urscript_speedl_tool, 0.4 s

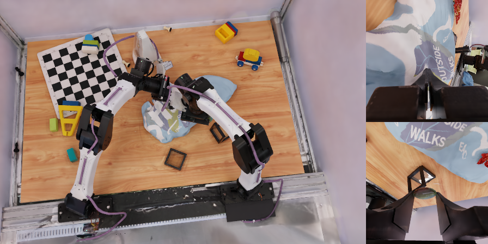R 89 1147 390, 4 100 4, 22 -4 97, 42. L -35 1229 486, 85 53 -3, 48 -79 -37, 0. Camera 1274, 0 95 31, 100 0 0

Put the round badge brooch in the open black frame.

speedl(in_tool([-0.059, 0.028, 0.004, 0.08, -0.01, 1.51]), a=5) # right
rq_move(165) # right
speedl(in_tool([0.000, -0.009, -0.009, 0.01, 0.02, 0.13]), a=5) # left
rq_move(255) # left
